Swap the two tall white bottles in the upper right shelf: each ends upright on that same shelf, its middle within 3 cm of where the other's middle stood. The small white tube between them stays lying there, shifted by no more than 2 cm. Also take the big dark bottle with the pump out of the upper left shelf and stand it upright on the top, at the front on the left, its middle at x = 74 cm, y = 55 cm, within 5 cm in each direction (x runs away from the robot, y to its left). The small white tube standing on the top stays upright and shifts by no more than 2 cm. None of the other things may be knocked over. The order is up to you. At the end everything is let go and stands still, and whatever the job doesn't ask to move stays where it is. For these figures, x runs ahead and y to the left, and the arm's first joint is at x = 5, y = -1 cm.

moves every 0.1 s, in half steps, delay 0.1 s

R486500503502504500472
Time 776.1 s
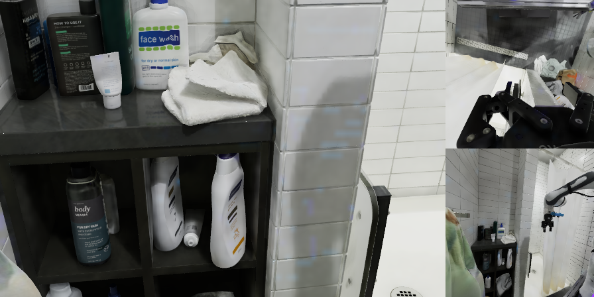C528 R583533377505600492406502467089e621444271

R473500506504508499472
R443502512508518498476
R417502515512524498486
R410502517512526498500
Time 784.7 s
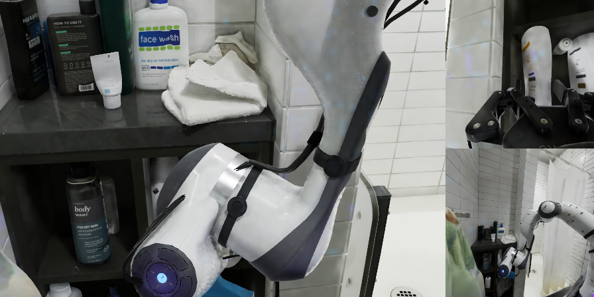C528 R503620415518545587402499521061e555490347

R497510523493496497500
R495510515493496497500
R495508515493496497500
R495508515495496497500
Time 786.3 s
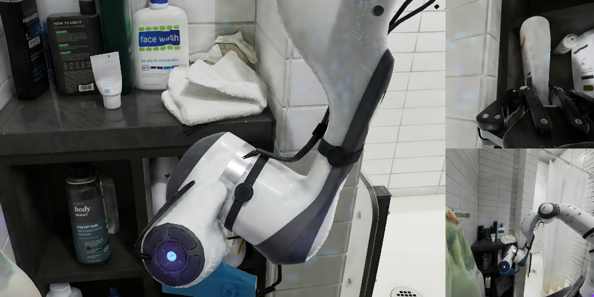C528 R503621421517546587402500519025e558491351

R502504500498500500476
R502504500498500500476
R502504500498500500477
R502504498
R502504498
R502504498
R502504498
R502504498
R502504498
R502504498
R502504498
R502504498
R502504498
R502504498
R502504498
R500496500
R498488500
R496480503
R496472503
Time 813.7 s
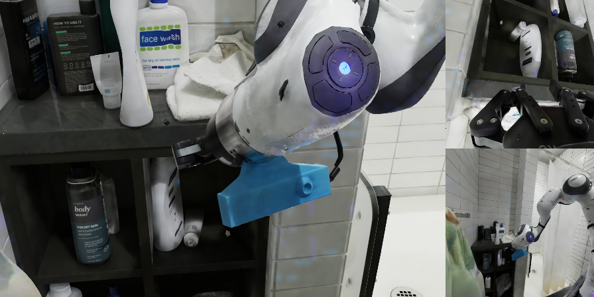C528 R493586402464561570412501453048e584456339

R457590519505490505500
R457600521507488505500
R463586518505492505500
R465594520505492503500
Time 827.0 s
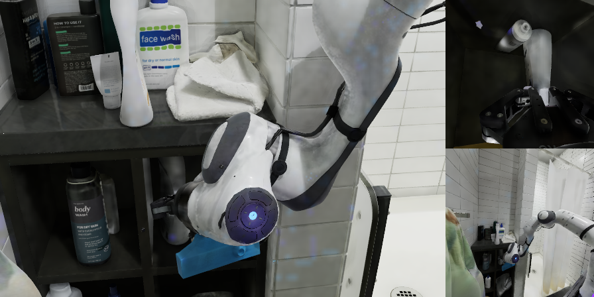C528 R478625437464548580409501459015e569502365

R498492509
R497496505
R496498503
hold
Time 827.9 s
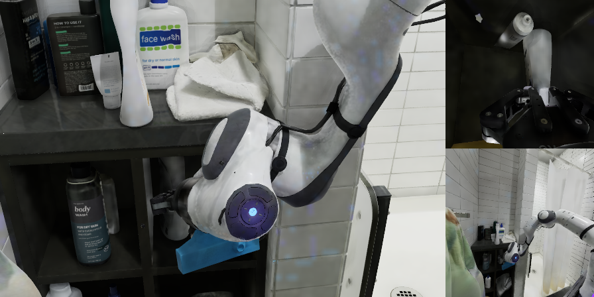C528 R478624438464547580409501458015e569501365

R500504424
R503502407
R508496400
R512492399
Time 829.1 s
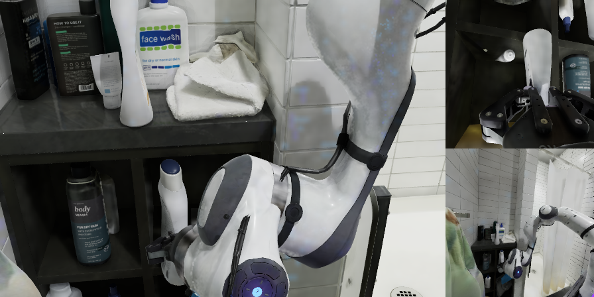C528 R485625410472547584406502467015e567494361

R619488504498536502490
R612486509498536502490e540476516
R604486511498534502490e543482518
R577486506498524502490
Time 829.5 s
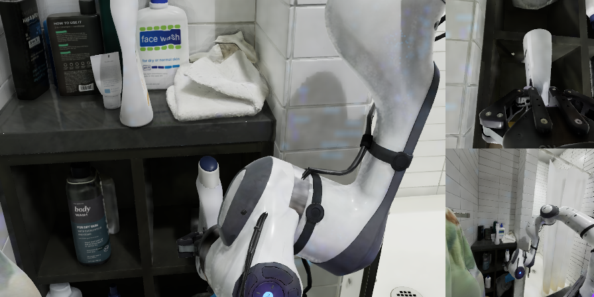C528 R498625412483546587402502480015e570493362

R555490519498518502490
R538492527498514502490
R526492527498512502490e528504517
R516492529498510502490e528508519
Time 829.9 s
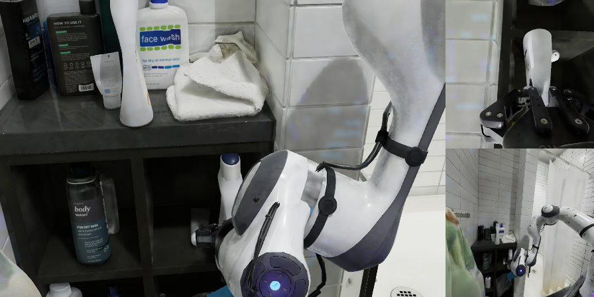C528 R505624417490546588401501488015e575492365

R508494527498506500490
R503500526
R498504521
R494504522
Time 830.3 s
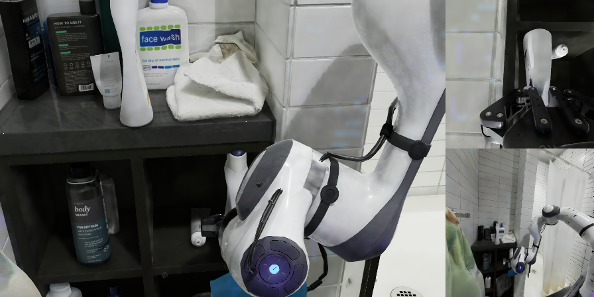C528 R507623420492546588400501490015e578492367

R493504518e518522517
R493510514e520526518
R493516514
R496518511
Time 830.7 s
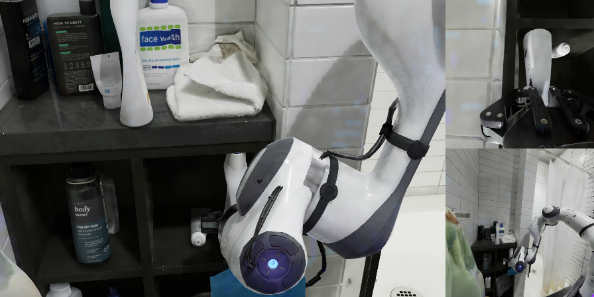C528 R507623423491546588401501490015e579494368

R497518505
R496516499
R495514497
R495512497
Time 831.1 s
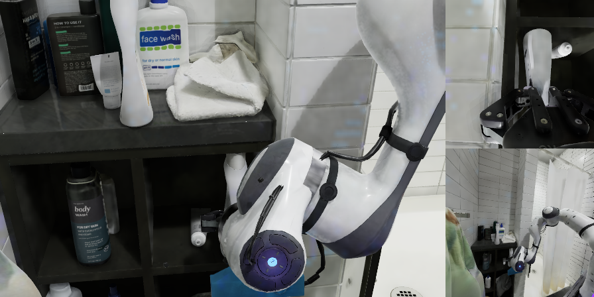C528 R507624424492546588401501490015e580495369

R498510498
R500508500
R502504500
hold
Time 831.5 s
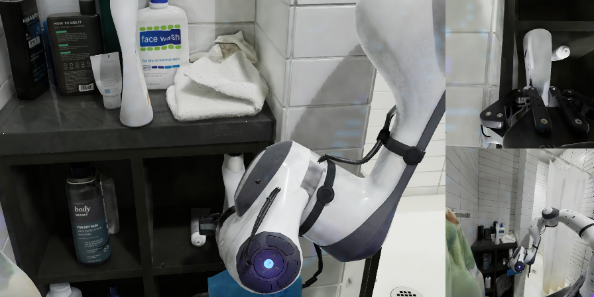C528 R506625424492547588400501490015e580497369

hold
hold
hold
R502498500500500500522
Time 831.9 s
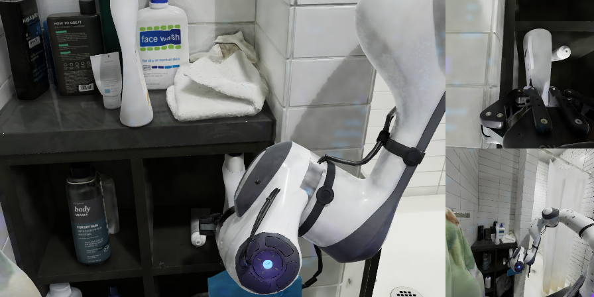C528 R506625424492547588400501491015e581497369

R502498500500500500522
R502498500500500500522
R503504495498500500512
R503506495
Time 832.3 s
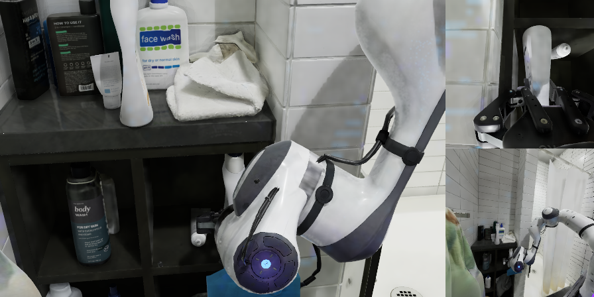C528 R506625424492546588400501491037e581497369

R503506495
R503506495
R503506495
R503506495
R503506495
R504506497
R504504497
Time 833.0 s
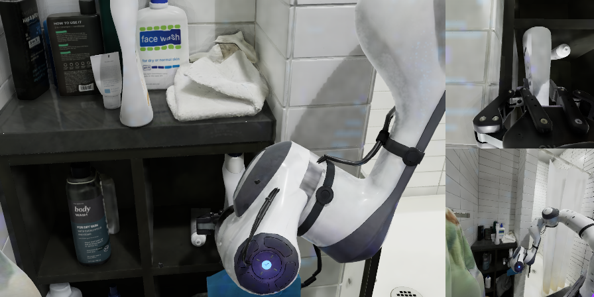C528 R506625424492547588400501491037e581497369

R503502487
R505500474
R508498449
R507494427
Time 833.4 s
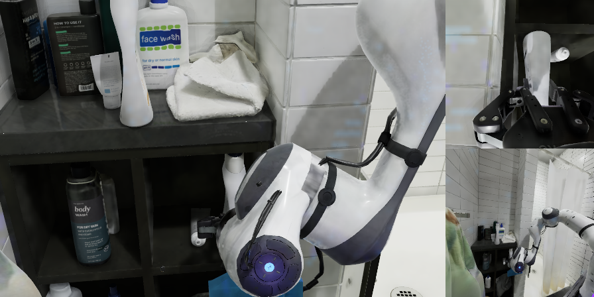C528 R506626421492548587401501490037e580497369

R507486415
R506476413506504501500e492490493
R485470430506500501540e489496494
R465470450507498503540
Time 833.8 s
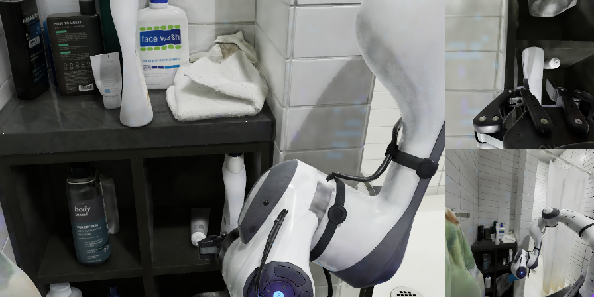C528 R506627408491549587401501489040e579496369

R441476473507496503540
R422478490506496501539
R409484497506494499529
R398488499506492499519
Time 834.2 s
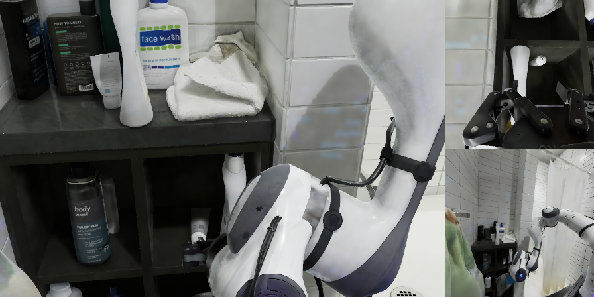C528 R498623405486547587401500485080e577497368

R392494500504492499509
R390500501504492497500
R415504502502494498500
R415504502502494498500
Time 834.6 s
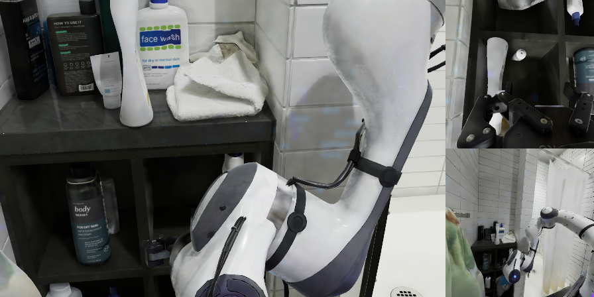C528 R484621404482545587402500480089e572499366

R409504503502494498500
R396502501502492498500
R415502502502494500500
R412504500502492500500
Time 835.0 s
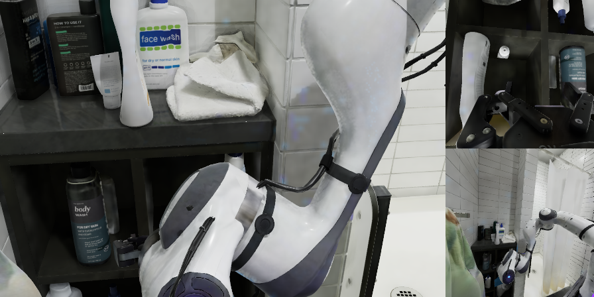C528 R473620404478545587403500476089e568503364

R406504501502492500500
R398502503502490500500
R413502504502492500500
R419504503502492500500
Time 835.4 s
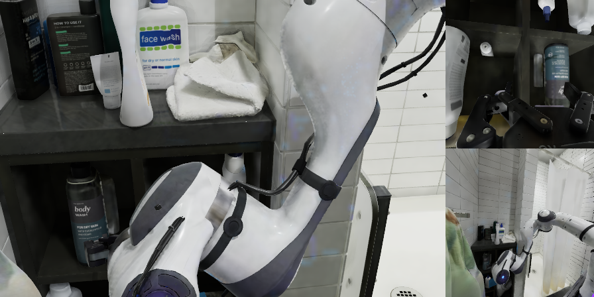C528 R462619403474545586404500471089e564506362

R427506501502494500500
R431504502502494500500
R435504503502494500500
R443504502
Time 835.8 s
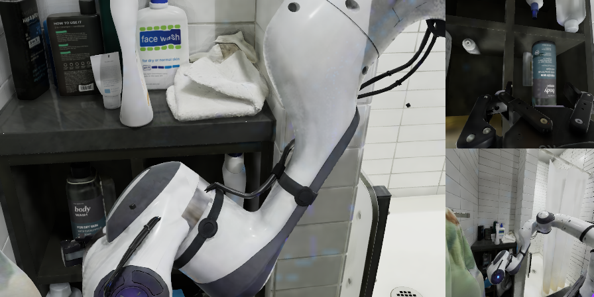C528 R454619403472545585405500468089e561509361

R451504502
R462504502
R464506502502496500500
R465504501
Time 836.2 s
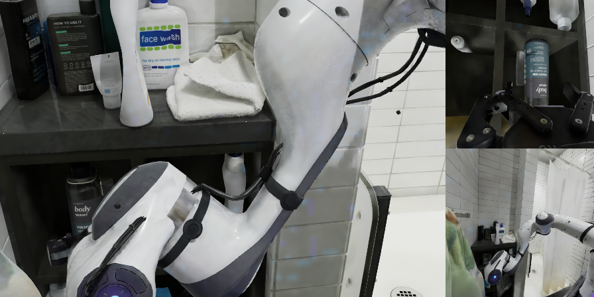C528 R451619403471545584405500467089e559511360

R464504502e481518486
R464502502e478520484
R467502501
R474504501
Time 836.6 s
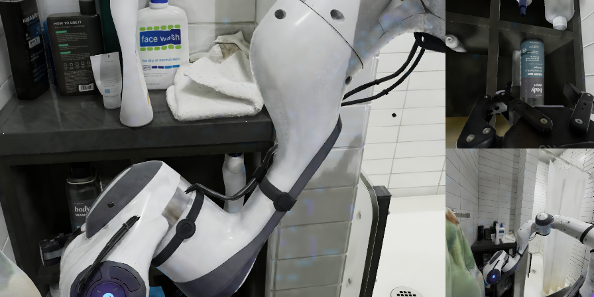C528 R447619403469545584406499466089e558512359

R482506502
R486508503
R489508504
R489506504
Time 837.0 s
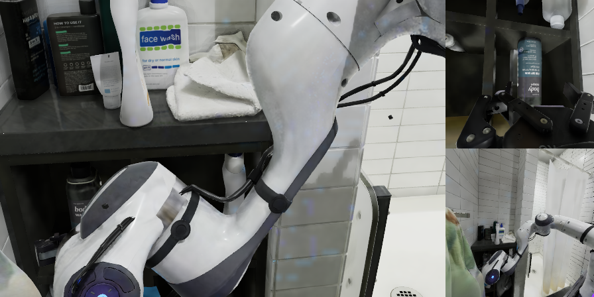C528 R446619403469545584406499466089e558513359

R488506502
R492504502
R496504501
hold
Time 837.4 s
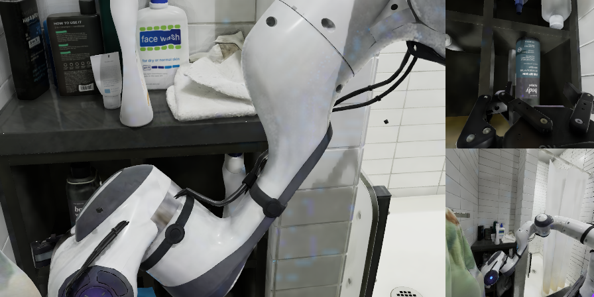C528 R445619403469544584406500466089e557514358

hold
hold
hold
hold
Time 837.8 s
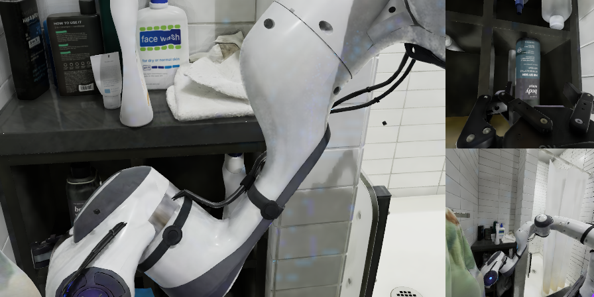C528 R445620404470544584406500466089e556515357

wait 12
R498498511500502500500
R495498524500506500500
R487496548500512500500
R479496568502516500500
R477502556502514500500
R474510552500510500500
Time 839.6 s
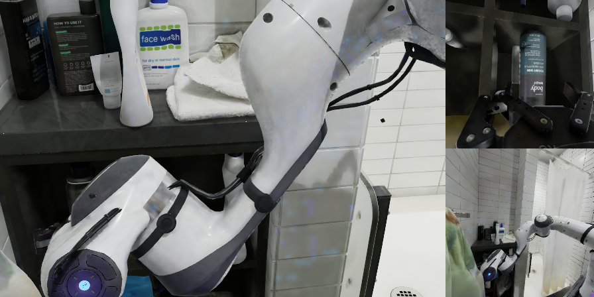C528 R444617411474544586404501471089e556516357

R475518544500508500500
R478520533
R481520535
R480518533
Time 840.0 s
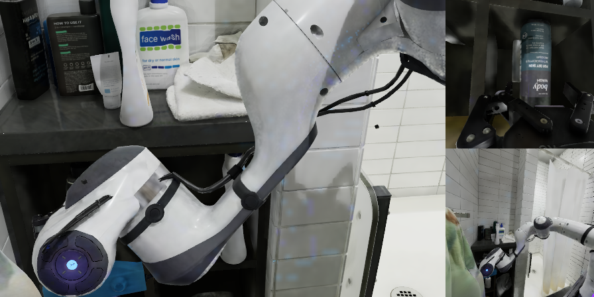C528 R442617417476544587404500473089e555519357

R482516532
R484516530
R486516521e482526481
R488516519e481524479
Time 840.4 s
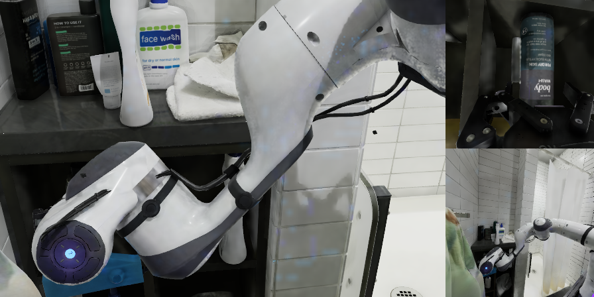C528 R441617420476544587404500473089e555521356

R488514519
R486510519
R486510521
R490512519
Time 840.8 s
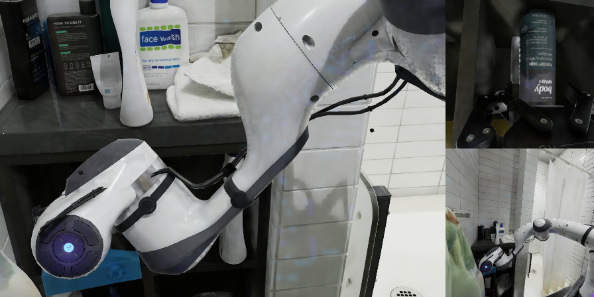C528 R440617423476544586404500474089e554522355

R492516512
R493516508
R495516505
R495516503
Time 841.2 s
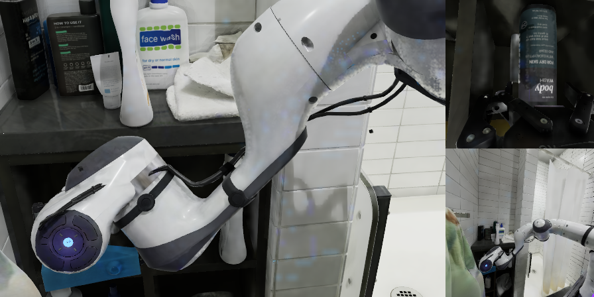C528 R440617424476544586404500474089e553523355

R495516503502502498460
R496514503502502498460
R496510503500502500460
R499504504500502500460
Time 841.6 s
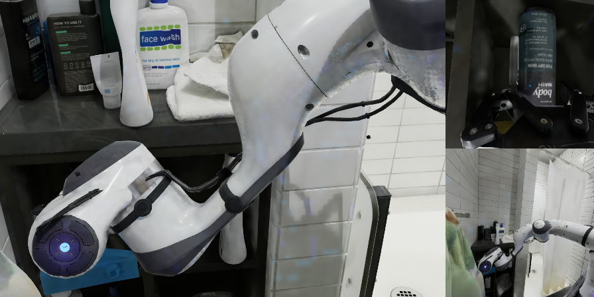C528 R439619424477544587403501474069e552524354

R500500502500500500460
R500500500500500500460
R502500500500500500460
R502500500500500500460
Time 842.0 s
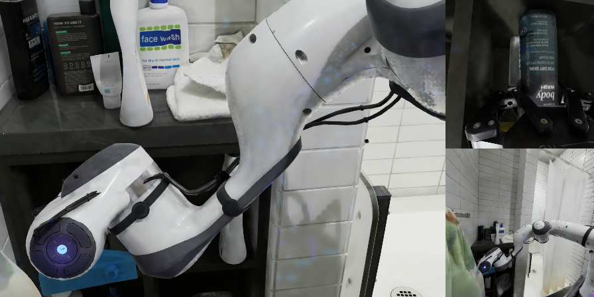C528 R439619424478544587403501475060e552525353

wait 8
R500492502
R500486502
R498480502
R496474503
R498478502
R500482500
R500486500
R502490498
R502490498
R502490498
R502490498
R502490498
R502490498
R502490498
R502490498
R502490498
R500490500
R500490502
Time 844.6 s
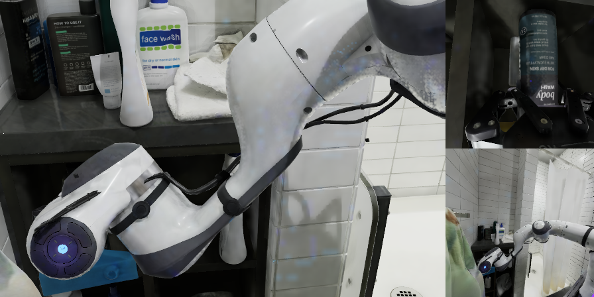C528 R439619424477544587403501474060e552525354

R498490502
R498492502
R498494502
hold
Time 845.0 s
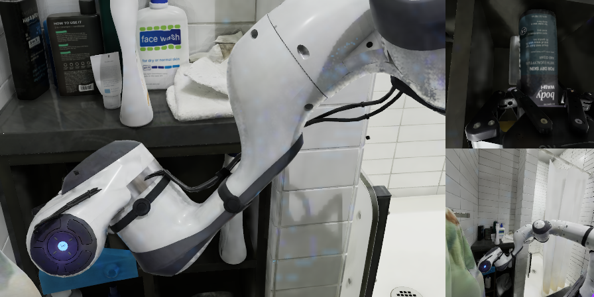C528 R439618424477544587403501474060e552524354

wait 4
R495500487500496500490
R489500476500492500490
R480500451500484500490
R472498434500476500490
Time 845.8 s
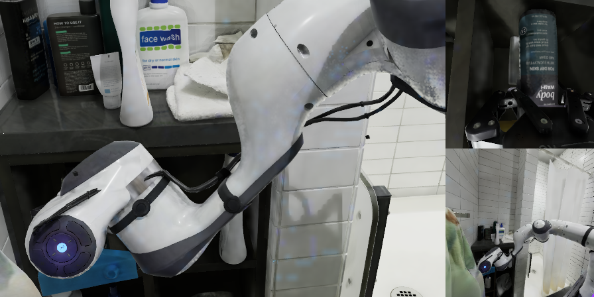C528 R439619422476545586404501473060e552523354

R465494421502470502490
R462494414503466504490
R461494412501466504490
R461494412499466506490
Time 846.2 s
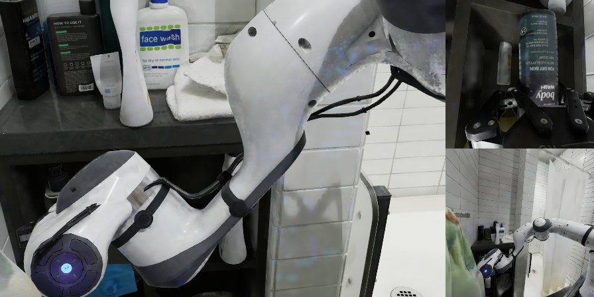C528 R434619410466545583408503461060e552520354

R462490416499466506490
R462484418499466506490e494458491
R470462435499472506490e498446492
R478440452499478506490
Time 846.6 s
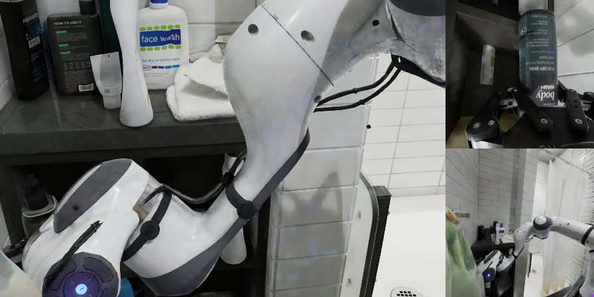C528 R430619399456546577414503450060e552517354

R484402473501482506490
R491372488501484506490
R499352494499488504490
R505342497496490503490
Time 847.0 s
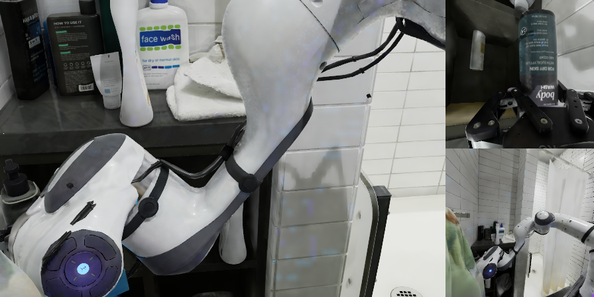C528 R427606395450544575417502444060e554507353

R509340494496490501490
R509340492498488500490
R510344490498488498490
R508344490498488498490e548390474
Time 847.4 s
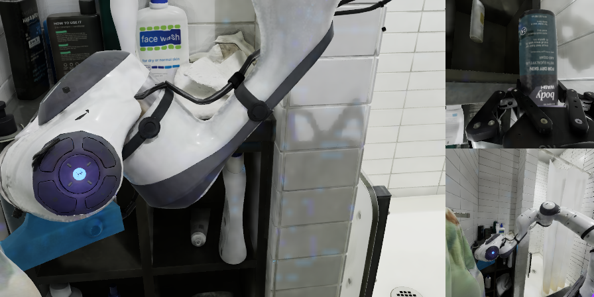C528 R427580396447543573419501441060e560489353

R508344490498488498490e548394467
R507340492498490500490
R505344493498490502490
R503352495498490502490
